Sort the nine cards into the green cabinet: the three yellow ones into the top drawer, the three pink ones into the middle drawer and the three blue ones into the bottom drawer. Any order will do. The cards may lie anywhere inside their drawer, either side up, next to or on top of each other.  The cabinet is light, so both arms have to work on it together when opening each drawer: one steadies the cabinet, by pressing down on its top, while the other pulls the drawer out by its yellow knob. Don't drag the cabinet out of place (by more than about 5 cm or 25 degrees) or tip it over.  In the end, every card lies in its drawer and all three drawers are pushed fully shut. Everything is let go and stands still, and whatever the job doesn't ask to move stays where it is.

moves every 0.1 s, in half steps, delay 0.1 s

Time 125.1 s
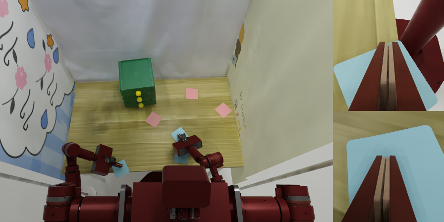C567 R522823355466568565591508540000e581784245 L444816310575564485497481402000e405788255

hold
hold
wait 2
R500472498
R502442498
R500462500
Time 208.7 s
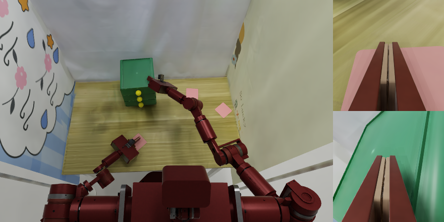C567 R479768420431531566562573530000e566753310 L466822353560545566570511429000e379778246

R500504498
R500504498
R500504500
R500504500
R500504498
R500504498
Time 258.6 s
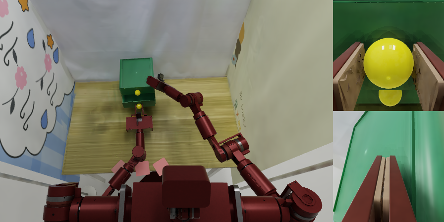C567 R479768420437542566563577511000e566749313 L465799392492503600600501508030e431787260

R500504498 L500502472
R500504498 L502502472
R500504498 L502502472e479502492
R500504498 L502500472e474502496
R500504498 L501500484
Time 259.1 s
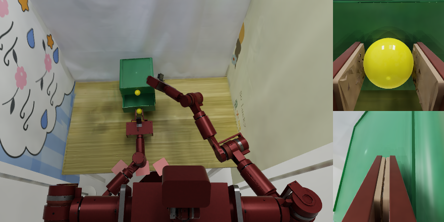C567 R479768420438542566563577511000e566749313 L466799384492503600600501508030e427788256

R500504498 L501502482
R500504498 L502500474
R500504498 L502500472e485500491
R500504500 L504502472e483500493
R500504498 L502502474
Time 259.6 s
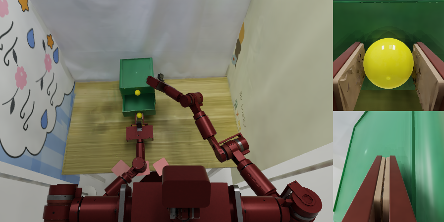C567 R479768420437542566563577511000e566749313 L466799378492503600600501508030e424788253

R500504498 L502502472
R500504498 L504500472
R500504498 L501500482
R500504498 L500502494500500500520e490500505
R500504500 L500500498500500500520e491500509
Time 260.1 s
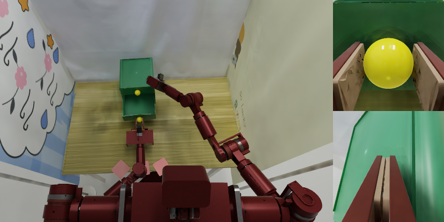C567 R479768420438542566563577511000e566749313 L467799372492503600600501508039e423788249

R500506498 L500500500500500500511
R500504498
R500504498
R500504498
R500504498 L502472478
R500504498 L504444456
R500504498 L493440439498502504500
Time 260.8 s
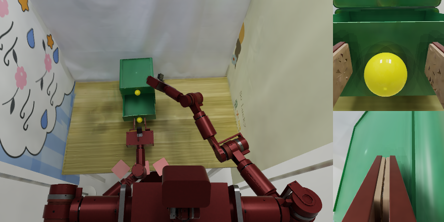C567 R479768420437541566563577511000e566749313 L468792368493502600600501507050e421787246

R500504498 L484440430497504510500
R500504500 L489472459498502506500
R500504500 L497498490
R500504498
R500504498
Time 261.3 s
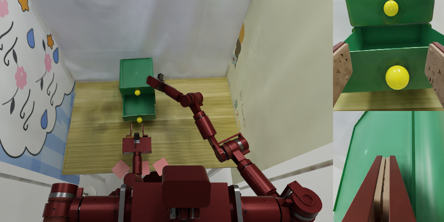C567 R479768420437542566563577511000e566749313 L466785359494504600600506506050e419786236

R500504498
R500504498
R500504500
R500504498
R500504498
R500504500
R500504498 L498502496500500502500e498498494
R500504498 L491504487501500508500e500496478
R500504498 L480508474501498516500e501490458
R500504498 L473514462500498526500e503482438
R500504500 L468518449497500534500e504474420
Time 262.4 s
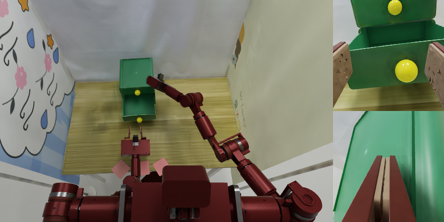C567 R479768420437541566563577511000e566749313 L462786354493502600598518507050e419783227

R500504500 L465524437495500540500e505464408
R500504498 L462528427494502546500e506452400
R500504498 L463532417490506553500e507440394
R502504498 L467538409485508559500e509428394
R500504498 L470544401483512561500e510418398
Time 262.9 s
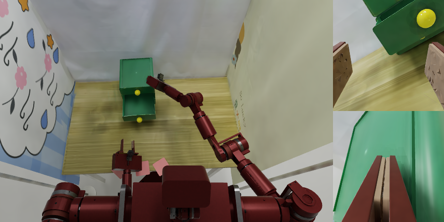C567 R479768420437541566563577511000e566749313 L452794334495506600579562500050e420769203

R500504498 L472548395479516564500e508410404
R500504498 L477550392475520564500e509404414
R500504500 L479550390473524560500e508400426
R500504500 L481548390473526556500e507402438
R500504498 L483546394474524550500e508408450
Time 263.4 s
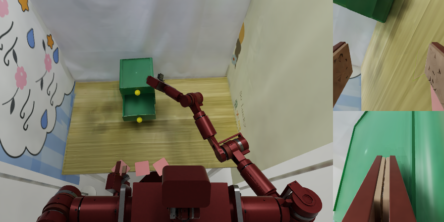C567 R479768420437542566563577511000e566749313 L446807305505528596528592472050e423746181

R500504498 L484540402474524544500e507418462
R500504498 L485532416477520536500e504430472
R500504498 L489522437484516525500e503448482
R500504498 L493512463491510513500e503470490
L497504488496504506500e500490496
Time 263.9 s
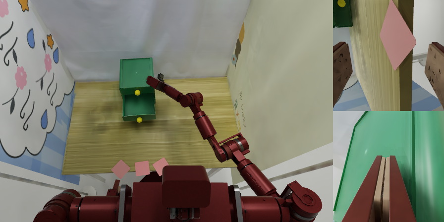C567 R479768420437541566563577511000e566749313 L442814286510546588495589454050e424729173

R500504498
R500504498
R500504500
R500504500
R500504498
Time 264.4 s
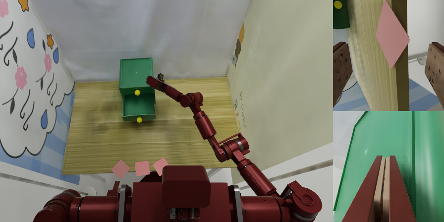C567 R479769420437542566563577511000e566749313 L442814286510547588495588454050e424728173

R500504498
R502504498
R500504498
R500504498
R502504500 L502504502502498500500e500508502
R500504500 L507514509508498499500e495526508
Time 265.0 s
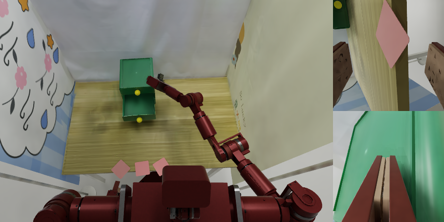C567 R479769419437542566563577511000e566749313 L442815286509547588495588453050e423731174

R500504498 L513524517514498497500e487550517
R500504498 L514528527520498498500e480568526
R500504498 L513530533524498496500e477582536
R500504500 L511530539530498498500e474588546
R500504500 L507526541532500499500e475590556
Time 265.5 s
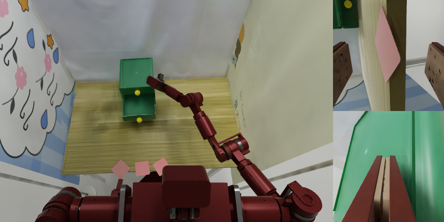C567 R479768420437542566563577511000e566749313 L446822292508528596498596472050e419746181

R500504498 L499518540532502497500e475582560
R500504498 L493512538530502498500e475572560
R500504498 L491506533526502500500e480560555
R500504498 L490504525520502500500e484544545
R500504498 L493502515512502499500e492526527
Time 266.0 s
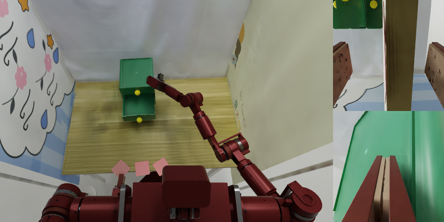C567 R479768420437542566563577511000e566749313 L444826301510503599500600497050e414763194

R500504498 L497500508e497510510
R500504498 L498498502
R500504500
R500504498
R500504498
R500504498
R500504498
R500504500
R500504498
R500504498
R500504500
R500504498 L500500500502500500460
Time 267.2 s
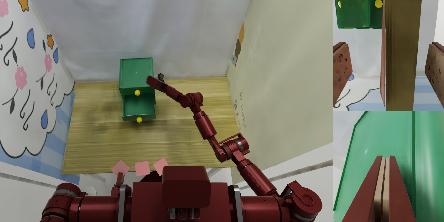C567 R479768420437542566563577511000e566749313 L444826302511501599500600499050e413766197

R500504498 L500500500500500500460
R500504498 L502500502500500502476
R500504498 L500500500500500502486
R502504500
R500504498
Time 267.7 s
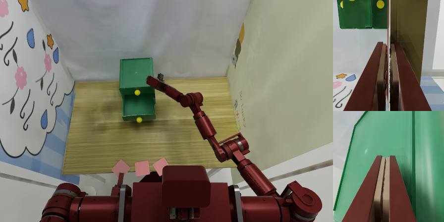C567 R479768420437542566563577511000e566749313 L444825302511500599500600500001e412764195

R500504498
R500504500 L500466496496506504499
R500504498 L502432494491512509500
R500504498 L504430528491512511500
R500504498 L505434567491512511500
R500504498 L506434579491514513499
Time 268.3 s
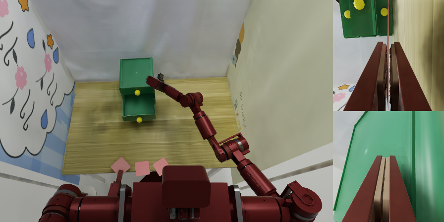C567 R479768420437542566563577511000e566749313 L445811309519508598492599494001e409758190

R502504500 L507432581491514513499
R500504500 L505434581491512513499
R500504498 L505434581493512513500
R500504498 L505432583493512511500
R500504498 L505432583491512511500
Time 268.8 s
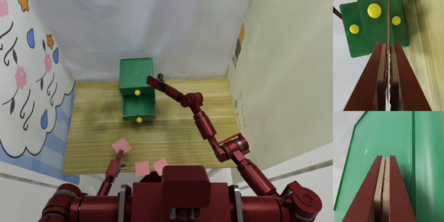C567 R479768420437541566563577511000e566749313 L447794331530520593478597487001e415762192

R502504498 L504460546495508508500
R500504500 L499488512e499510512
R500504500
hold
R500504498
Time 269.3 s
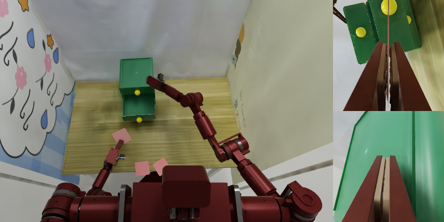C567 R479769420437541566563577511000e566749313 L447788337532522592474596486001e419769200

R500504498
R500504498
R500504498
R500504498 L506498504e500504504
R500504498 L519496514500506496500e492516519
R500504500 L536492527500514494499e481532541
R500504498 L551486540499520492499e471546564
R500504498 L560480547497524494499e465552583
R500504498 L564478551496528496499e458554603
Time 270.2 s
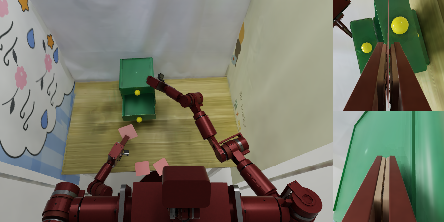C567 R479768420437541566563577511000e566749313 L458785345546522586478597487001e414776213

R500504498 L564478553494530500499e452550621
R502504500 L558476553492528505499e449542634
R500504500 L544476554491526511499e446528642
R500504498 L528480554491522517500e446512648
R502504498 L512482553490518521499e446496648
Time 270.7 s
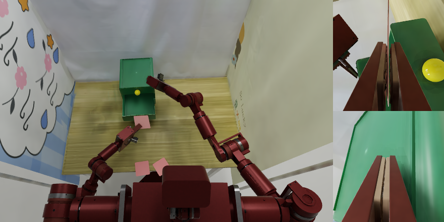C567 R479768420437542566563577511000e566749313 L472781359564533569469594485001e401785247

R500504498 L493480556490512525500e448482644
R500504498 L475478556490504527499e451468636
R500504498 L461476555490500527500e454458621
R500504500 L452474552492496525499e459454605
R500504500 L448472546494492522499e465452583
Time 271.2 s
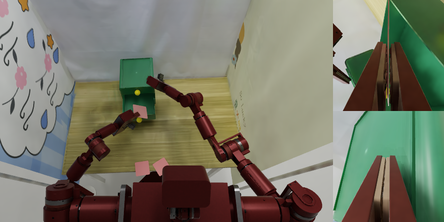C567 R479768420437542566563577511000e566749313 L465776373556555562447581476001e389778280

R500504498 L453474536497492518500e471458566
R500504498 L464478527497492514500e480466547
R500504498 L477486516497494508500e490480527
R500504498 L492494505e495492510
R500504498
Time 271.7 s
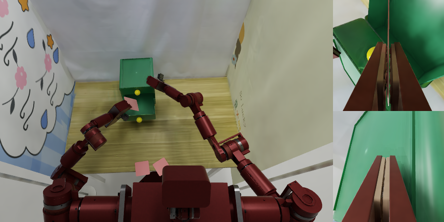C567 R479768420437542566563577511000e566749313 L457772379547562563440575470001e383771292

R500504498
R500504500
R500504500
R500504498
R500504498
R500504498
R500504498
R500504498 L505512508498500502499e505498508
R500504498 L520542526488502505499e524494528
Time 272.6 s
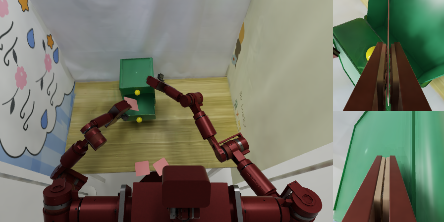C567 R479768420438541566563577511000e566749313 L456773380546563562440574469001e385770295

R500504498 L533570541477502508499e542490548
R500504498 L541578543473502510499e552484556
R500504500 L537568535477502508499e548482550
R500504500 L526540522486502505499e531488533
R500504498 L511514507494502502499e513494513
